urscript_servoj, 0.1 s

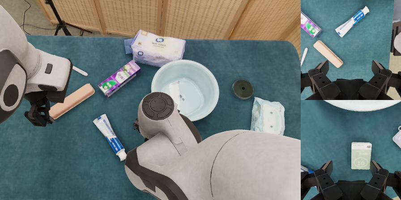R joints 25 -3 13 -161 2 159 17, 299 -21 86, 1 1 -100, -43 -90 -1, 74. L joints -1 -40 -1 -154 0 113 46, 328 244 302, -3 1 -100, -100 4 3, 85. Camera 130 -8 848, 38 0 -93, 4 -100 2
servoj([0.4396, -0.0567, 0.2203, -2.8140, 0.0377, 2.7731, 0.2898]) # right
rq_move(33) # right
servoj([-0.0097, -0.6933, -0.0181, -2.6835, -0.0014, 1.9663, 0.8015]) # left
rq_move(0) # left

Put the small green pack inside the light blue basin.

servoj([0.4348, -0.1263, 0.2080, -2.8610, 0.0781, 2.7337, 0.2488]) # right
rq_move(34) # right
